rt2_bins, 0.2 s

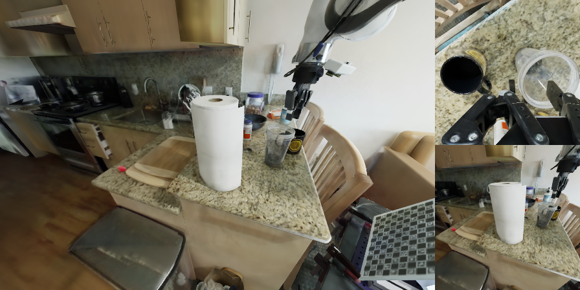R 482 43 200, 0 10 -100, 5 99 10, 44. Camera 270 566 384, 67 -53 -52, -63 -78 -2

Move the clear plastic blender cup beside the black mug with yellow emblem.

0 128 128 128 128 128 128 123
